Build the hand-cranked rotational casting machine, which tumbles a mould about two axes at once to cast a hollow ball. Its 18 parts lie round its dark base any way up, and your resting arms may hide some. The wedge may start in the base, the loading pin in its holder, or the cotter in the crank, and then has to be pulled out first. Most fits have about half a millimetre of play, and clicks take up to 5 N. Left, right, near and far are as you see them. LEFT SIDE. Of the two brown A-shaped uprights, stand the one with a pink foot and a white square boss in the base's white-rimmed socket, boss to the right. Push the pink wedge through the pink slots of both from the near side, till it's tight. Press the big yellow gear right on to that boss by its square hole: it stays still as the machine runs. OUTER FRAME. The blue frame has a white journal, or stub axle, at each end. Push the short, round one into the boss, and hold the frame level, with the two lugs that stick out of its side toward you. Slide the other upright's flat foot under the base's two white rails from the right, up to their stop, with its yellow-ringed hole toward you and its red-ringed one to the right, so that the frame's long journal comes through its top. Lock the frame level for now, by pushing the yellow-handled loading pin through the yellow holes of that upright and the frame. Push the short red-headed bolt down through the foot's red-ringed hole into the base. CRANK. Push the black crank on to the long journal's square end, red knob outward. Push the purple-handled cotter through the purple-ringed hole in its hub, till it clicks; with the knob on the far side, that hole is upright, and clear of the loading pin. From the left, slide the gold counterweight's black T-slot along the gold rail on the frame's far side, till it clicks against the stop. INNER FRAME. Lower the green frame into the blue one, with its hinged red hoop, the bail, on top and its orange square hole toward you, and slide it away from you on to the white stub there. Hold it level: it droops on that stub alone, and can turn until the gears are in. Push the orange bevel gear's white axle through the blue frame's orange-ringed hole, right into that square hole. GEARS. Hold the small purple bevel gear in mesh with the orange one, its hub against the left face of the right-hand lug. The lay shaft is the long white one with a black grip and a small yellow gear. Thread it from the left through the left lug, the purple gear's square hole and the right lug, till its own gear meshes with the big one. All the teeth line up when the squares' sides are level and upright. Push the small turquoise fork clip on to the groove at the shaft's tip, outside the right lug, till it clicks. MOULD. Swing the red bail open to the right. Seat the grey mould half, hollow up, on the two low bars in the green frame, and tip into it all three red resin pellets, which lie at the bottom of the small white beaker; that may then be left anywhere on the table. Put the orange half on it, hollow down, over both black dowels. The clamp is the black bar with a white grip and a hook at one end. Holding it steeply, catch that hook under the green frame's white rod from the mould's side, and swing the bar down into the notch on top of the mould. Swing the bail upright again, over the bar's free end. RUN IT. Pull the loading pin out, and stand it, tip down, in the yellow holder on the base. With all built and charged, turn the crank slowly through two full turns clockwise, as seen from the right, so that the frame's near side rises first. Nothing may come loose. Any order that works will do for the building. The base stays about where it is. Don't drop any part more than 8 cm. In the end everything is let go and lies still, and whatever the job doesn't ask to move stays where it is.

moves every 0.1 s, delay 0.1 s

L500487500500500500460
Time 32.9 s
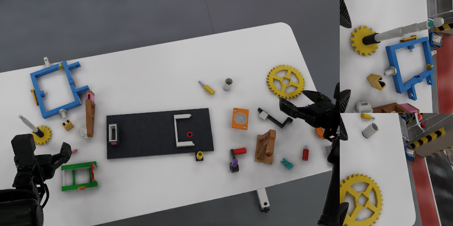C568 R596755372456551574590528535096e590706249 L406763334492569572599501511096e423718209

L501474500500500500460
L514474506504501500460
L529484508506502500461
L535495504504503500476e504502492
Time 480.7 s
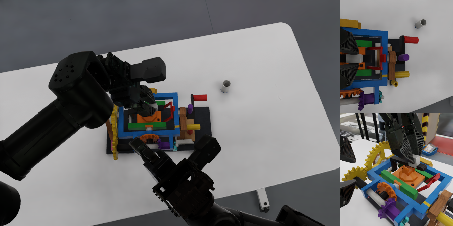C568 R478719317450565558546576454030e581711248 L490723345541591502503501400014e418660275

L502503500500500506490
L502503500500500506490
L502503501500500505490
L503504501499500505490
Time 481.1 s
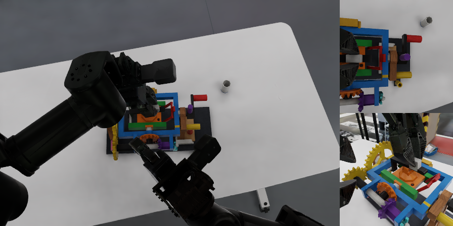C568 R478719317450565558546576454030e581711248 L491724344534594502503501400014e422658277

L502505501499500506490
L502505500500500507490
L501502500500499504490
hold
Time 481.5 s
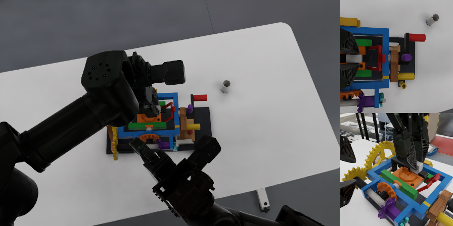C568 R478719317450565558546576454030e581711248 L492726345526597502503501400014e427656278

hold
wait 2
L500500500500500500516
L500500500500500500516
L501500500500500500514
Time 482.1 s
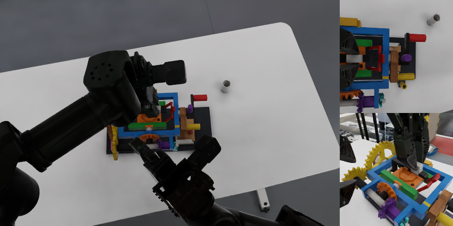C568 R478719317450565558546576454030e581711248 L492726345525597502504501400019e428656278

L501500500500500500506
hold
hold
hold
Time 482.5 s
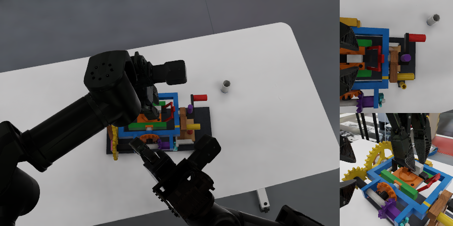C568 R478719317450565558546576454030e581711248 L492726345525597502504501400029e428656278

hold
L499498500
L499497500
L499495500
L499495499
L503494500500500499500
L508493500500500498500
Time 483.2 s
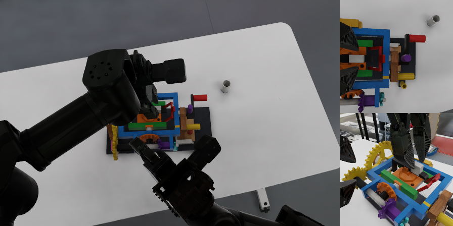C568 R478719317450565558546576454030e581711248 L492724345525597502504501400029e428655279

L513493500501500497500
L515493500501500497500
L512496499
L510500499
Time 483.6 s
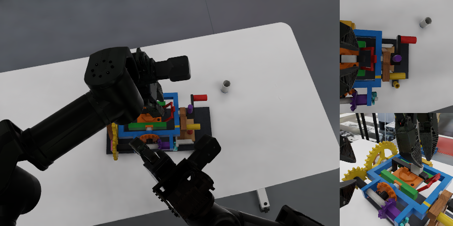C568 R478719317450565558546576454030e581711248 L496721345529596502504501400029e429655279

L508502500500500498500
L509503500
L508503500
L508502500
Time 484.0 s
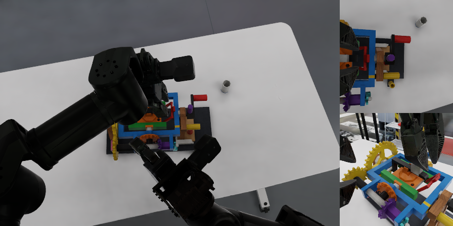C568 R478719317450565558546576454030e581711248 L500722345530595502504501400029e431655279

L507501500501500499500
L507502501
L506502499
L503501499
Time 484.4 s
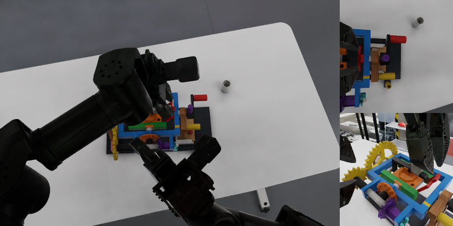C568 R478719317450565558546576454030e581711248 L502722345531595503504502400029e433656279

hold
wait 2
L501504501500500499500
L502507501
L502509501
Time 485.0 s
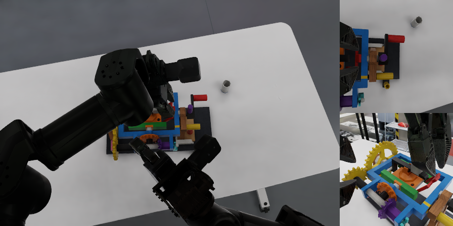C568 R478719317450565558546576454030e581711248 L503723345532595503504502400029e433656279

L502505500
L501504500
L501505501
L502507500
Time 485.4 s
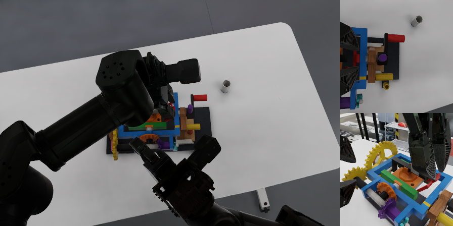C568 R478719317450565558546576454030e581711248 L504725345532595503504502400029e434658279

L502507500
L501504500
hold
L500501501500501500477
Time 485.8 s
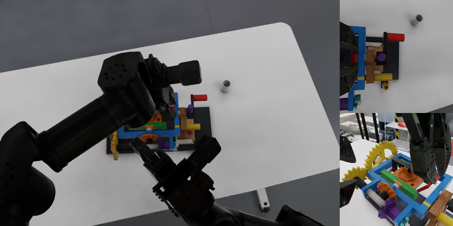C568 R478719317450565558546576454030e581711248 L504727345532595503504502400029e434659279

L500501501500501500477
L499501501500500500483
L499500500500500500491
L499500500500500500491
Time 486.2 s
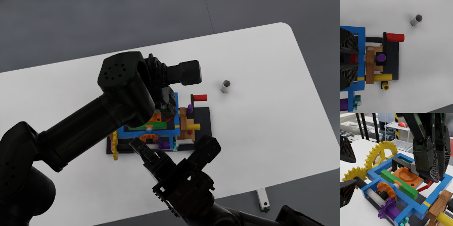C568 R478719317450565558546576454030e581711248 L504727345532595503504502400016e434659279

L500500500500500500491
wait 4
L497499500500500499490
L495498500
L494498500500500498490
L493497501500500497490
L492497501
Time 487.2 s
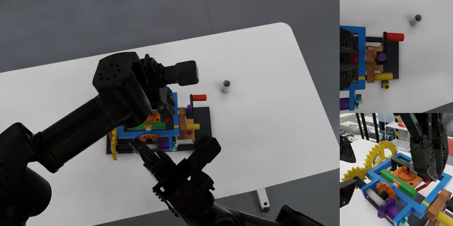C568 R478719317450565558546576454030e581711248 L503726345535594503503502400016e432659279

L491498501500499498490
L490499502500499497490
L489500502500499497490
L489501502500499498490
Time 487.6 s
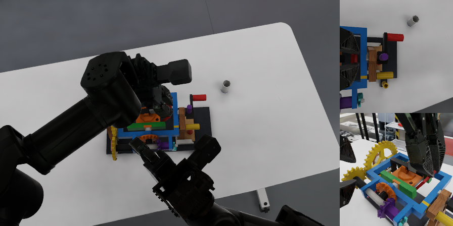C568 R478719317450565558546576454030e581711248 L502725345539592503502502400016e428660278

L489501502500498498490
L489501501500498497490
L489501501500498497490
L489502502500499498490
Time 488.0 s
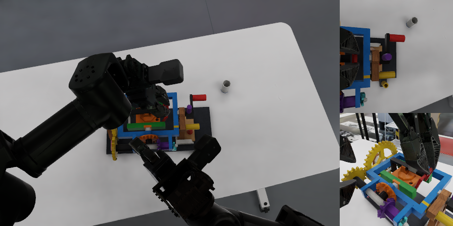C568 R478719317450565558546576454030e581711248 L499724345543590503502503400016e424661276

L490502502500499498490
L492502502
L494502502
L495502501
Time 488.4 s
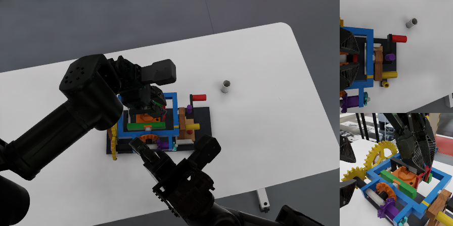C568 R478719317450565558546576454030e581711248 L498724345545589503503503400016e421662275

L495502501
L496502502
L496502502
L495502502
L495502502
L494502502
L493502501
L492502501
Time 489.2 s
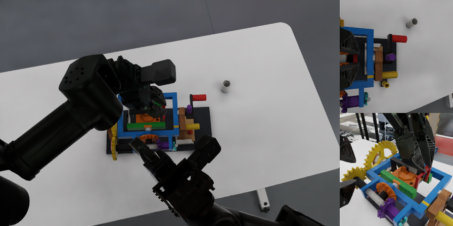C568 R478719317450565558546576454030e581711248 L497724345546589504503503400016e420662275

L493501501
L493501501
L493501501
L495501501
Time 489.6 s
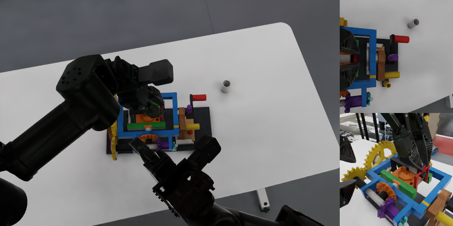C568 R478719317450565558546576454030e581711248 L496724345545589504503503400016e420662275

L495502502
L495502502
L495502501
L495502501
L496502501
L496502502
L496502502
R513502502498501502506 L498502502500499500515
R527503504497503503506 L500502502500499500515
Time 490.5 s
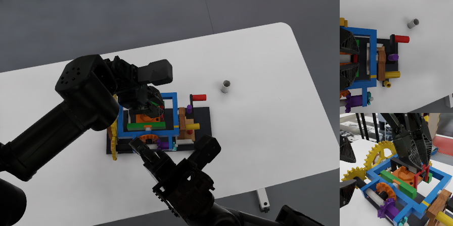C568 R478719317450565557545576454030e582710247 L496724345546589504503503400016e419662275

R537504505497506505505 L498498501499500500512
R537504504496507506500 L499492499500501500505
R539506503495507506500 L498489500
R524503502497504504500 L500492499
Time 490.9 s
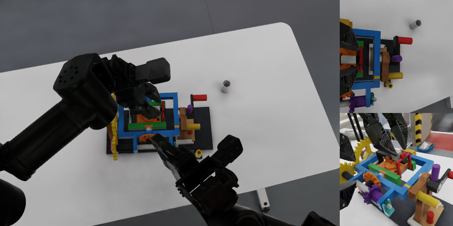C568 R492720319449564558536577447035e593706242 L494723345545589504504502400029e419662275

R525504502497505504500 L499488499
R530503503495507507500 L496483498
R538505504494509507500 L494480500
R538504505495508507500 L489481496502500499500
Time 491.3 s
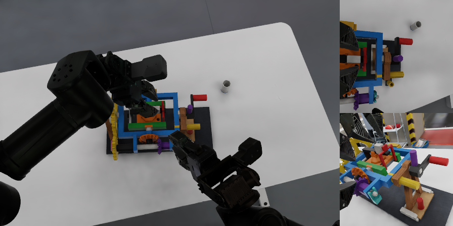C568 R503722320448563558524576439035e603701235 L492719345545589504504502400029e416660274

R539505504495507507500 L484481493503499499500
R540505505495508507500 L481481492504498500500
R526504503497505504500e506494478 L490487494
R524507505498504503500e502498480 L487488492504500499500
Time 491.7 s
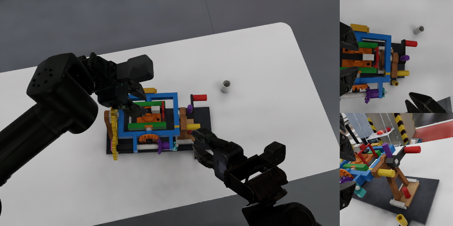C568 R516723323447562558510573432035e611694226 L484713343544589508507506400029e408658271

R529510508496505505500 L479486488505499500500
R533510509496506504500 L477487489505498500500
R516510510498504502500 L479486487506498499500
R499511510 L475486485506498500500
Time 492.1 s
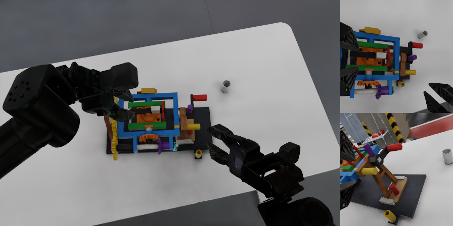C568 R526726326447561559502570429035e612693219 L475709339543589516510513401029e399657265

R492509508 L478487487505499500500
R495504505 L479487488506498500500
R499501502 L475487487506497500500
L479488487505499500500
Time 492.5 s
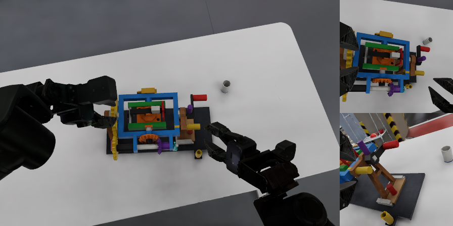C568 R524729328447562559501570428035e611694222 L465704334541588525514521403029e389657256

L482489489505499500500
L485490490504499499500
L487491491504499499500
L490493493503500500500
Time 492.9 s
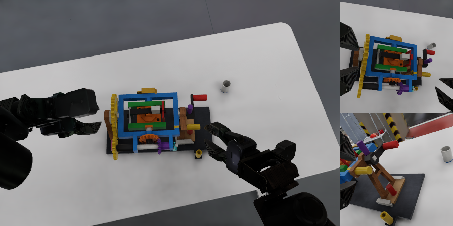C568 R525729328447562559501570428035e611694222 L456700330540586532517527405029e382656247

L493494494502500500500
L496495495
L497496496502500500500
L497496496
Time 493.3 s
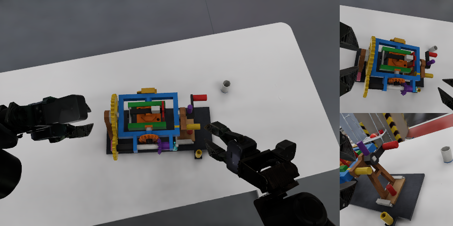C568 R525729328447561559501570428035e610695222 L452698328539585535518530406029e379655243

L497496496
L497496496501500499500
L497496496
L499497497
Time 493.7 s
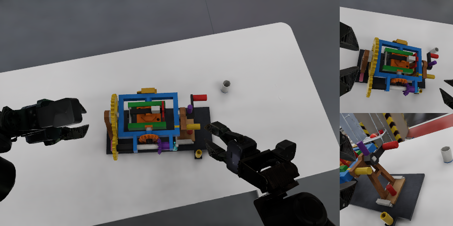C568 R525729328447561559501570428035e610695222 L449697327539585536519531407029e378655240

L502498498
L504499497
L504499498
L503499498
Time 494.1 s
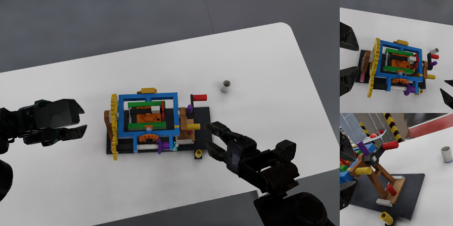C568 R525729328447561559501570428035e610695222 L449697327539584537519532407029e377655239

L502499499
L502499499
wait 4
R494506506
R489511511
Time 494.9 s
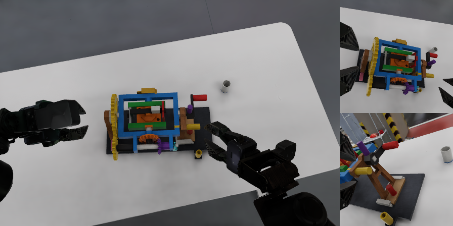C568 R524730329447561559501570428035e610695222 L450697327540584536518531407029e377655239

R488512513501499500500
R491508509
R494506507
R494505507
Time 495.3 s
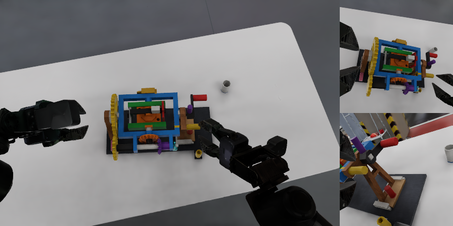C568 R521734333447561559502570429035e607698226 L450697327540584536518531407029e377655239

R495504506
R495503504
R496503504
R496504505
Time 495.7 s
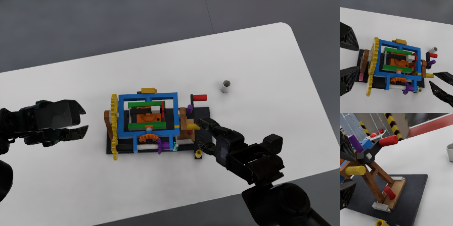C568 R519736334447561559502570429035e606699228 L450697327540584536518531407029e377655239

R497503504
R497502503
R497502503
R497501502
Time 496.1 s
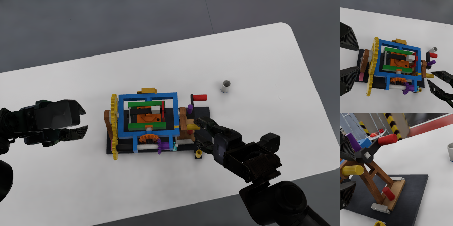C568 R518737336447561559502570429035e605700229 L450697327540584536518531407029e377655239

R498500501
R499499501500500500471
R500499501500500500471
R500500501500500500479
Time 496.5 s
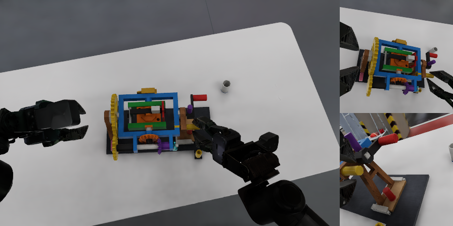C568 R517737336447561559502570429022e604701230 L450697327540584536518531407029e377655239

R500500500500500500492
R500500500500500500492
R500500500500500500492
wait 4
R502500500
R503500500
R505500500
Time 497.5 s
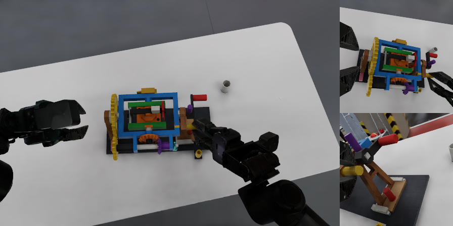C568 R517737336447561559502570429016e604700230 L450697327540584536518531407029e377655239

R505500500
R510501500
R513501500
R514501500
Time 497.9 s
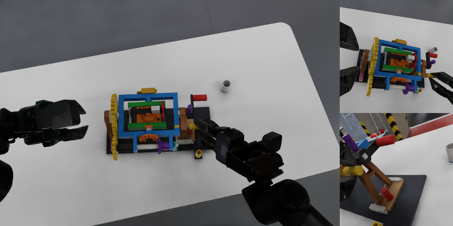C568 R520737336447561559502570429016e606699229 L450697327540584536518531407029e377655239

R509501500
R508501500
R508501500
R509501500
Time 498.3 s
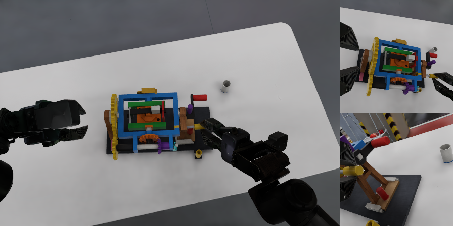C568 R523737336447561559502570429016e608697227 L450697327540584536518531407029e377655239

R509501500
R508500500
R507500500
R504500500
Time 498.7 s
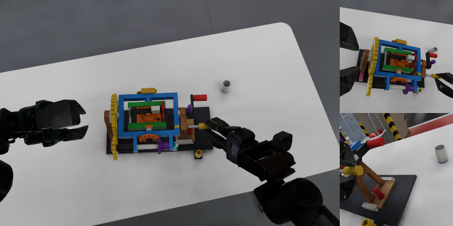C568 R526737337447561559502570429016e609696226 L450697327540584536518531407029e377655239

hold
Re497503498
Re497503498
hold
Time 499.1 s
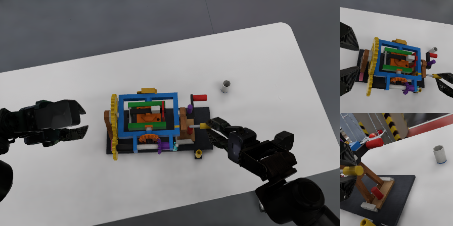C568 R527737337447561559502570429016e609696226 L450697327540584536518531407029e377655239

hold
hold
R503500498502498497490
R507501497504496495490
R504501496508493492490
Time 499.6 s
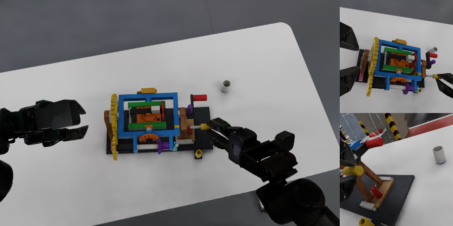C568 R528737336447561559505572430016e610695226 L450697327540584536518531407029e377655239

R500502494511490489490
R497504492511489488490
R497504492510489487490
R496503493510489487490
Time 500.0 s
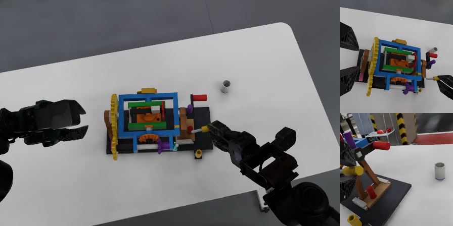C568 R528738335448559562525579445016e614690226 L450697327540584536518531407029e377655239

R496501494511489488490
R496502494511490488490
R496503493510490487490e504493502
R495502493510489488490
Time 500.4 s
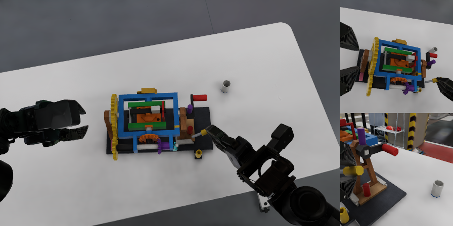C568 R528738333450558564547581464016e618685228 L450697327540584536518531407029e377655239

R496501494510489488490
R497502494510490487490
R496501494511490487490
R496500495511489487490
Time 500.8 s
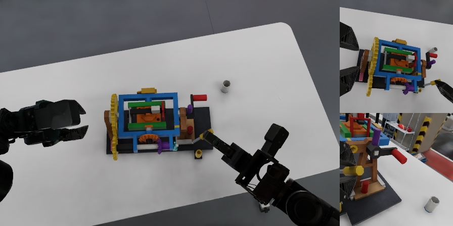C568 R527739331451557566565574485016e620682229 L450697327540584536518531407029e377655239

R496501495510490487490
R496500496510490487490
R495500495510490487490
R496500496511490487490
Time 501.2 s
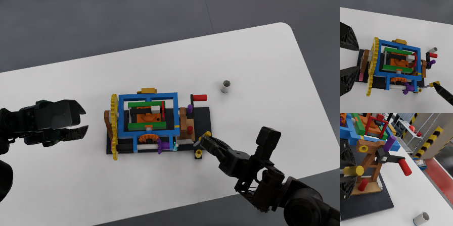C568 R526740329452556568579561506016e621679231 L450697327540584536518531407029e377655239

R496501495510490487490
R496501495510490487490
R496500495510491487490
R496501495510491486490
